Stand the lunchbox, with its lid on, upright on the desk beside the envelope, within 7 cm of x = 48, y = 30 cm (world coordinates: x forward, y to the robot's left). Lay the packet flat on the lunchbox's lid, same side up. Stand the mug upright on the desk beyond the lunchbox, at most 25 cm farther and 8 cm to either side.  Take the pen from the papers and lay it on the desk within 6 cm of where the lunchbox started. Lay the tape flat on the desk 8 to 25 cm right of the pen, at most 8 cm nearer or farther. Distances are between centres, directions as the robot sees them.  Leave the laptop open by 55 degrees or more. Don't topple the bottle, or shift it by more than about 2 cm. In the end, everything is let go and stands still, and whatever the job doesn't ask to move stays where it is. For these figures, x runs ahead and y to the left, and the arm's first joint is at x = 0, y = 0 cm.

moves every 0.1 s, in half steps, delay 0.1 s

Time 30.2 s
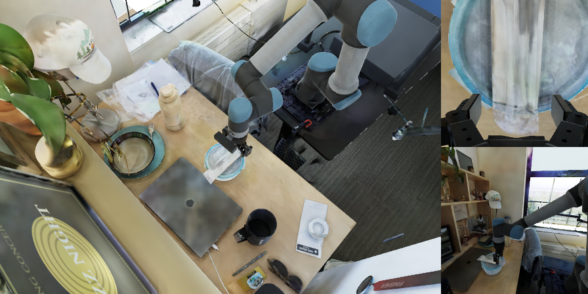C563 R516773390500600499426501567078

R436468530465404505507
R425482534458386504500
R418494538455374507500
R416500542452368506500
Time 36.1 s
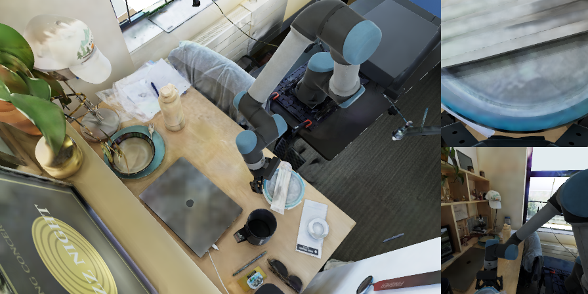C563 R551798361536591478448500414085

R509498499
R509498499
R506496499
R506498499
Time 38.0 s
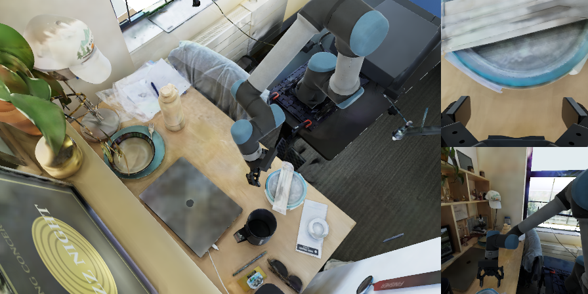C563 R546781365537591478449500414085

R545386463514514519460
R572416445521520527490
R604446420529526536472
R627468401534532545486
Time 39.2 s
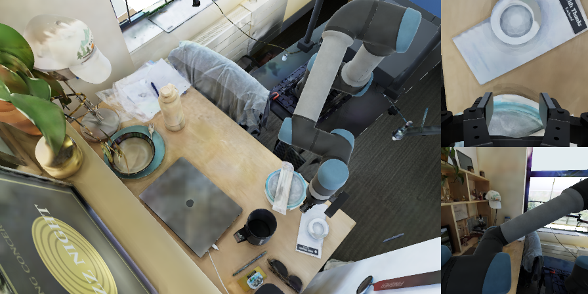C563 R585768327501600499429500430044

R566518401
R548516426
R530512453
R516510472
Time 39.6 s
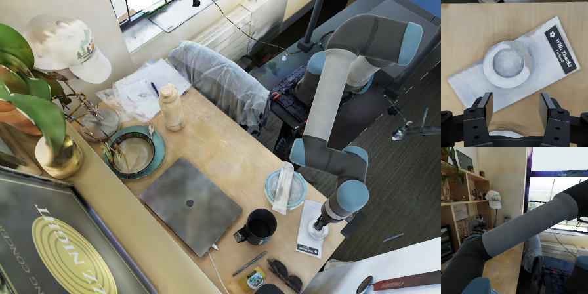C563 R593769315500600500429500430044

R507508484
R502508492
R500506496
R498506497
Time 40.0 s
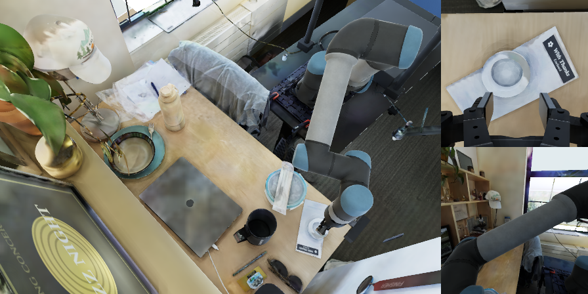C563 R594769313500600500429500430044

R497506499
R497504499
hold
hold
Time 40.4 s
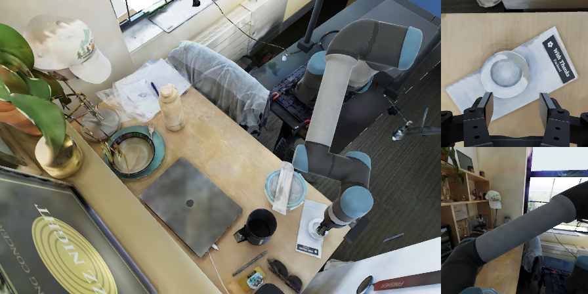C563 R594770313500600500429500430044

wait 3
R510500508
R518502517
R538504535
R556504550
R555520548
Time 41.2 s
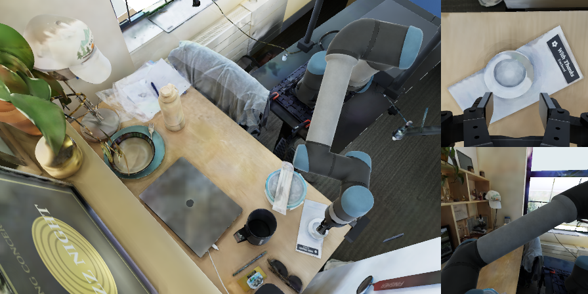C563 R596771316500600501428500430044

R549536542
R535568530
R523594519
R513606511
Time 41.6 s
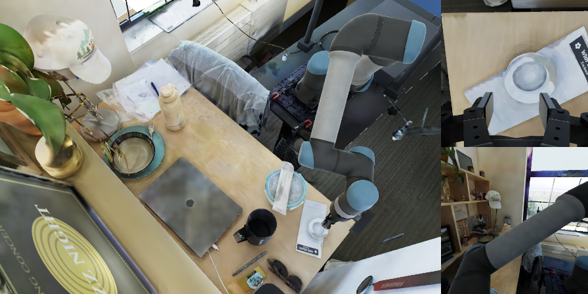C563 R601777320500600501428500430044

R509612506
R505600504
R505588504
R503570505
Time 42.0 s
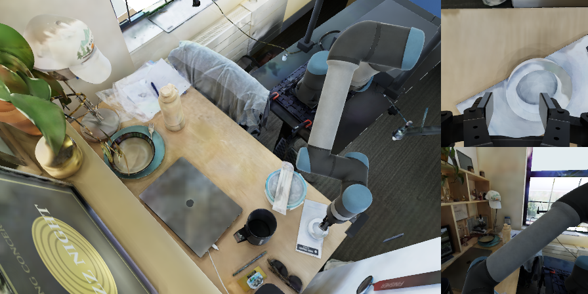C563 R602789321500600500428500430044

R503558505
R503540505
R502528503
R504516502500500500460
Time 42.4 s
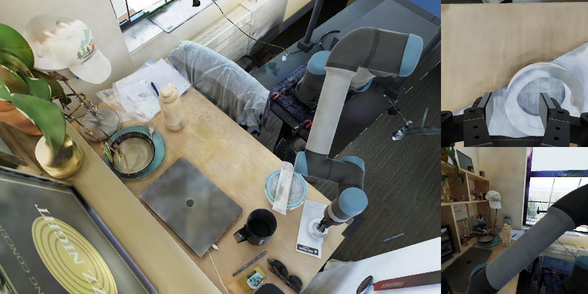C563 R602795321500600500428500430044

R504508502500500500460
R504504502500500500460
R502502503
R502502503502500499469
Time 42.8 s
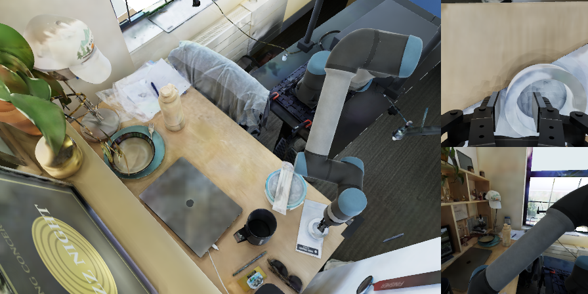C563 R602796321500600500428500430017

R502502503502500499483
R502502503502500499486
R502502503500500500486
R502502503500500500486
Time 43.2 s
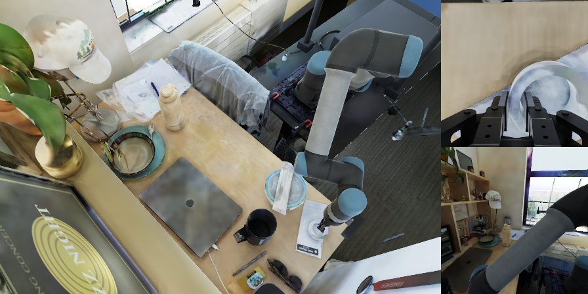C563 R602796321500600500428500430014

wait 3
R501490502
R501478502
R501440502
R501404502
R497366502
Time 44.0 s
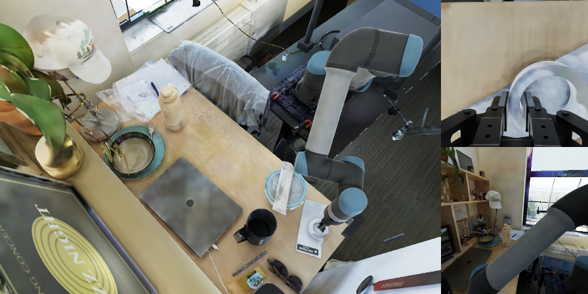C563 R602793321500600501428501430014

R493338504
R472342519
R452354536
R416390566
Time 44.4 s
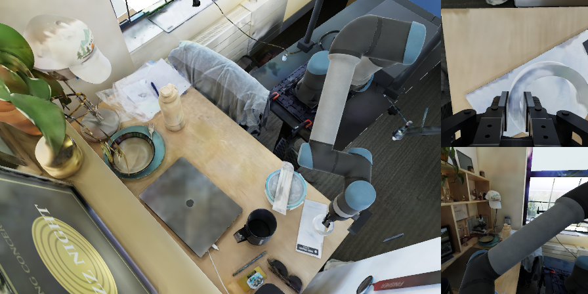C563 R601776323500600501429501430014

R387420588
R361450611
R345470625
R334482634
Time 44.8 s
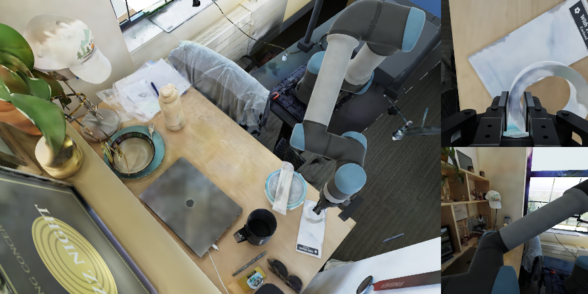C563 R587767333500600501429501430014

R328490640
R326494641
R326496644
R326500644
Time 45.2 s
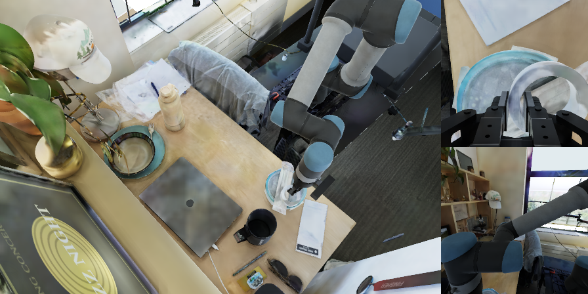C563 R567767350500600501429501430014

R326504644
R327510646
R327514646
R327520646
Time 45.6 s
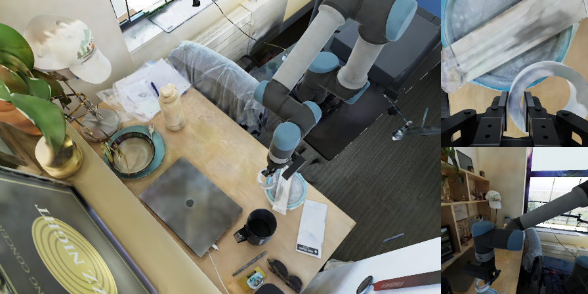C563 R546768367500600501429501430014

R327524646
R327530643
R327534643
R327538643
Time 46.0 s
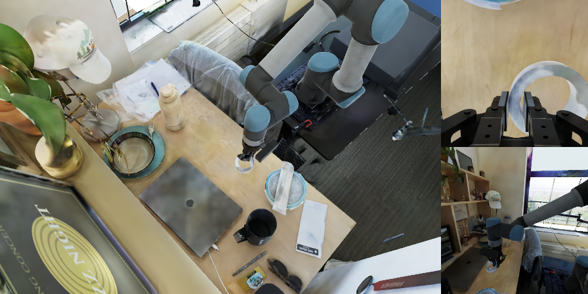C563 R525771384500600500429500430014

R328542645
R334542639
R340540633
R365548613
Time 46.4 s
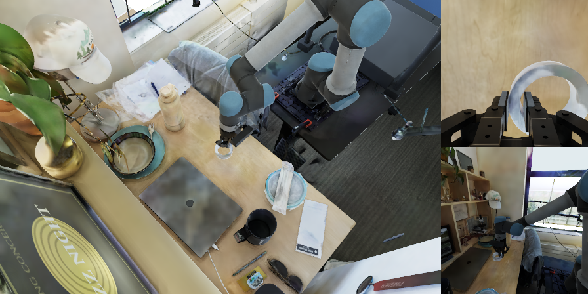C563 R505776400500600500429500430014

R387556595
R419574566
R446590542
R468588524
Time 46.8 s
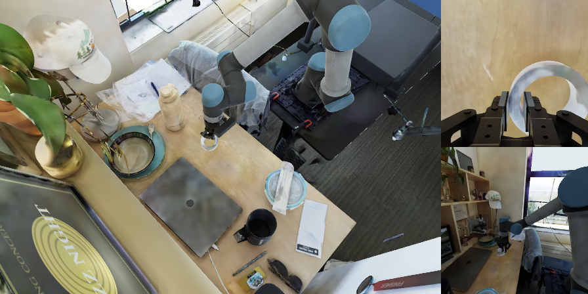C563 R492784411500600500429500430014

R482582513
R491566508
R496552505
R498536504
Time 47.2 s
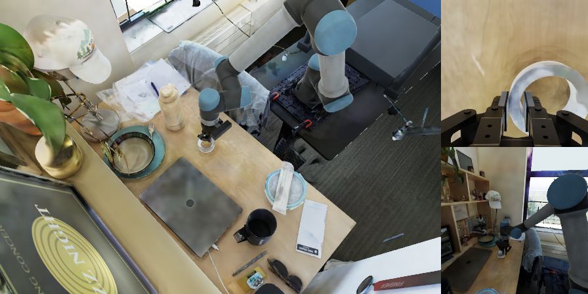C563 R490793412500600500429500430014

R499522503
R499514503499500498526
R499508503499500498526
R499504503500500500526
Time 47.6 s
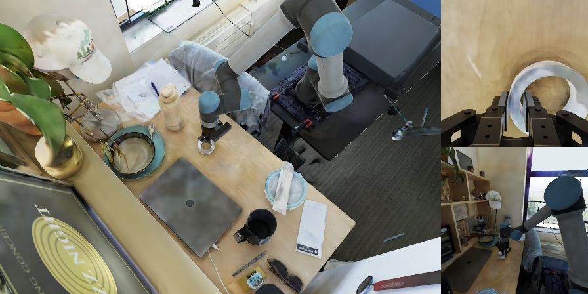C563 R490795412500600500429500430014

R499502503500500500526
R501500502500500500518
hold
hold
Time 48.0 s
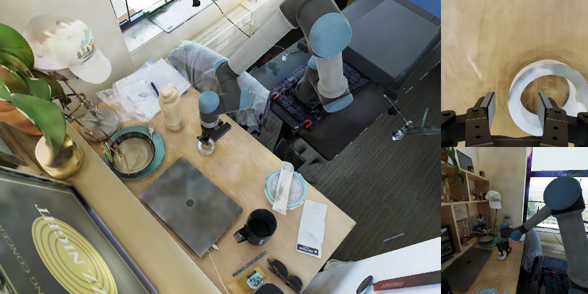C563 R490796413500600500429500430040

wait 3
R500486500
R500474500
R497438499
R496404500
R487358506
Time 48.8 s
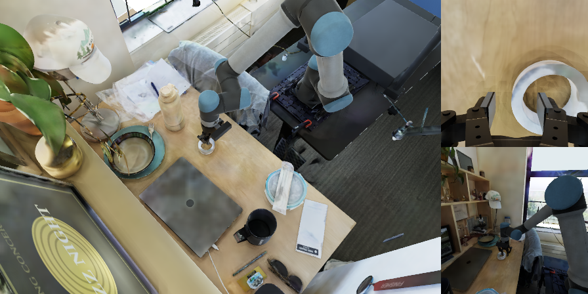C563 R491792413501600500429501430040

R481324514
R470300523
R465286531
R457280538
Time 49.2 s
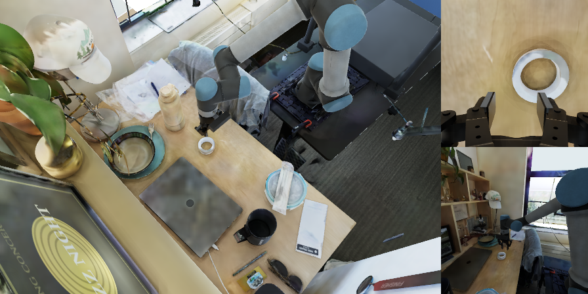C563 R488772415501600500429501430040

R453276543
R438286559499504503489
R423296573499508503489
R400328597499512503489
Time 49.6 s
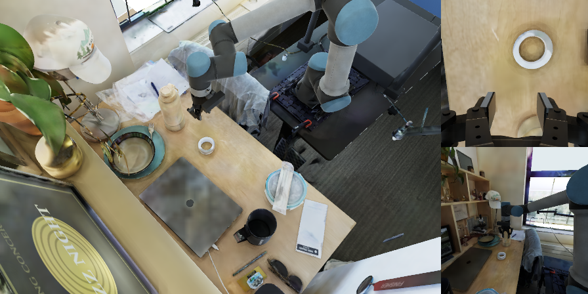C563 R482747420501600500428501431040

R381356615499516503490
R363398633501520502500
R352432645500522500500
R344464652500524500500
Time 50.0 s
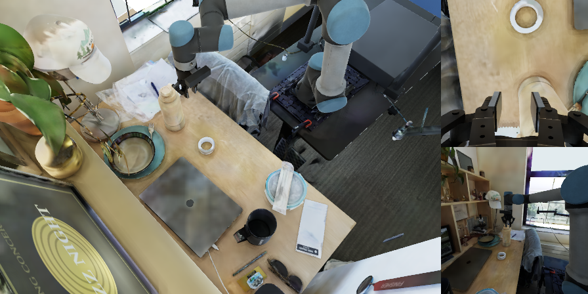C563 R467731434500600500423500436029

R340484656500526500500
R342512655500526500500
R343534654500524500500
R353572646500520500500
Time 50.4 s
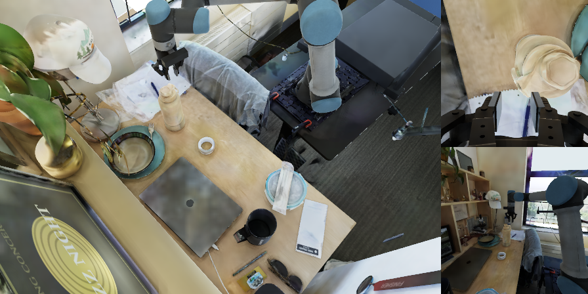C563 R449730453501600500417500444029

R361602637500518500500
R378636619501512502500
R392660603501508502500
R409674589
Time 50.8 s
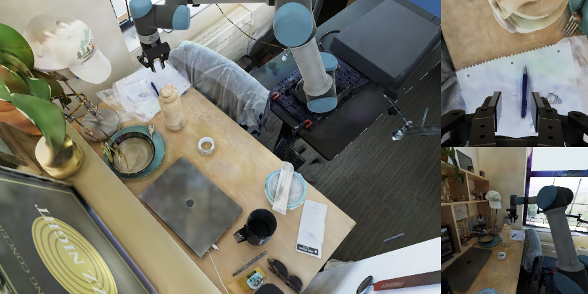C563 R433743468501600500413501450029

R420682577
R435668563
R446652554
R461618540
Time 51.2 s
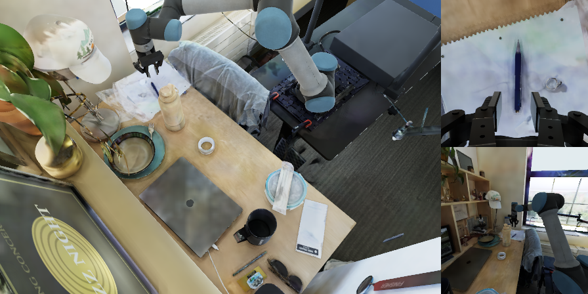C563 R424763477500600500413500451029

R471590529
R481560519
R490538511
R494522506
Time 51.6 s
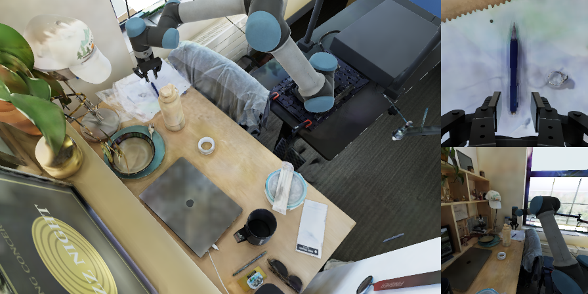C563 R420773480500600500413500451029

R496512505
R498508504
R499506503
R499504503
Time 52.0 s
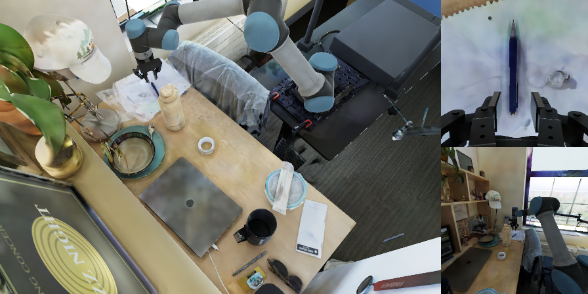C563 R420774480500600500413500451029

hold
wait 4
R502508496
R504518495
R510544489
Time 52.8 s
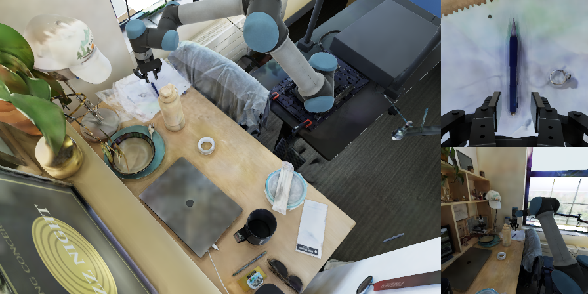C563 R420775481500600500413500451029

R516570483
R517586482
R516596483
R512584485
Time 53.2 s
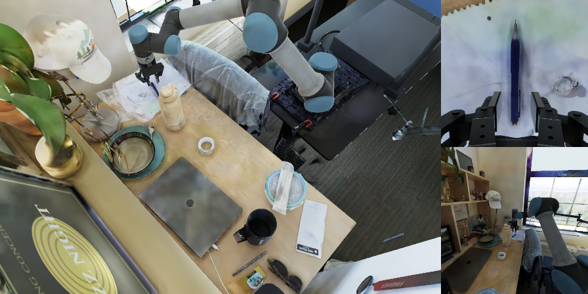C563 R422783480500600500413500451029

R509572488
R505556490
R504544491
R502532492
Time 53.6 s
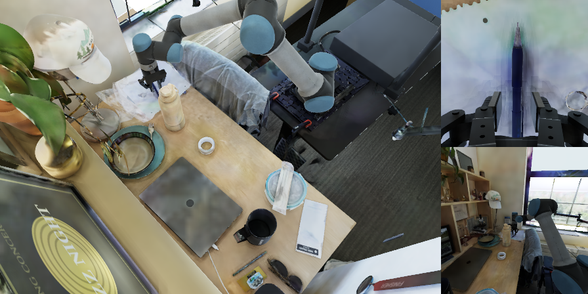C563 R422791479500600500413500451029

R502524492
R502516492
R502512492
R502508492
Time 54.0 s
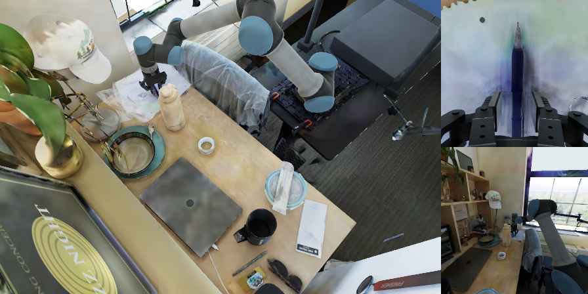C563 R422794479500600500413500451029

R501504495
R501504495
R503502493
R503502493
R501502495
R501502495
hold
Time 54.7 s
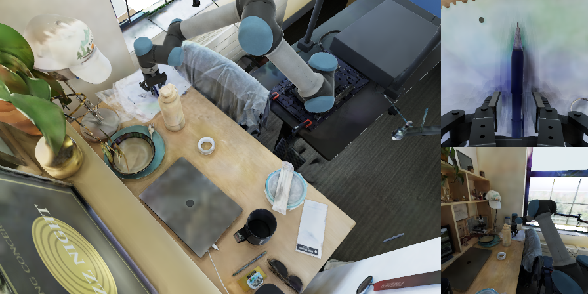C563 R422794479500600500413500451029

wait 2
R502502499499502498492
R502502499499502498492
R502502499499500498492
hold
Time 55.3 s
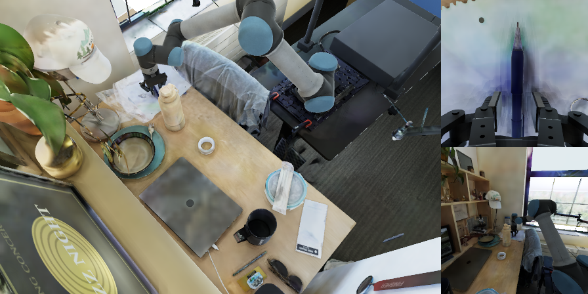C563 R423795478500600500413500451022

hold
hold
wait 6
R498498501500500500493
R498498501500500500493
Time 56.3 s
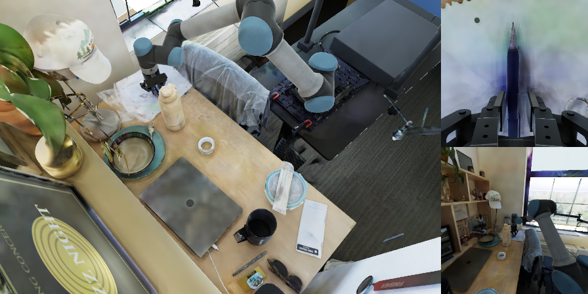C563 R423795478501600500413501451021

R498498501500500500487
R498496501500500500487
R498496501500500500485
R498496501498500501486
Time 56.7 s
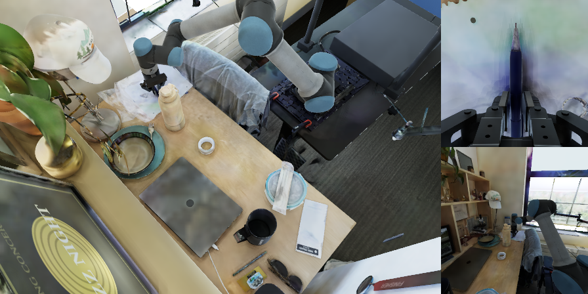C563 R423795478501600500413501451011

R498484501498500501490
R498472501499500503490
R499436503501500502490
R498402504
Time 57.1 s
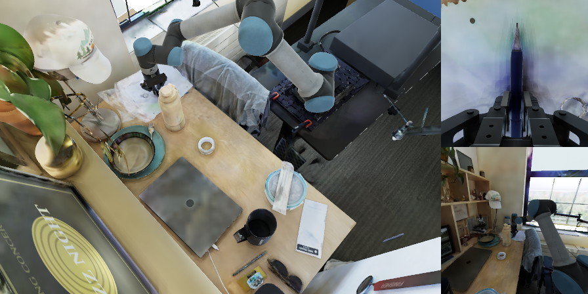C563 R423794478501600500413501451011

R509356506501508502490
R518322510501514502490
R533298512501522502490
R545284517501528502490
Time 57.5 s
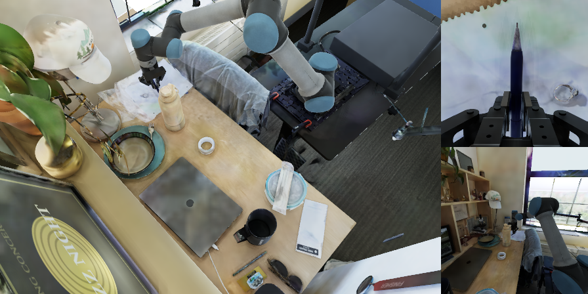C563 R425778478502600500411501454011

R554278516501534502490
R563274515500536504490
R580284496500542504490
R592294479500544504490
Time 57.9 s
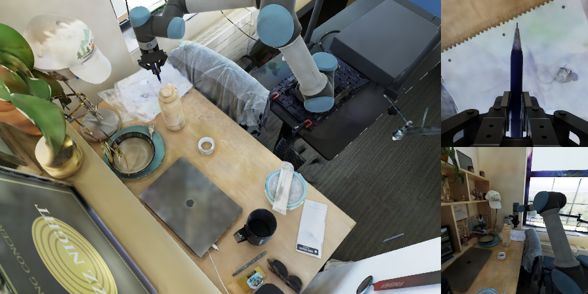C563 R431753479502600500406501466011

R614326445502548503490
R628354415501550502490
R640398384501550502490
R648432363501550502490
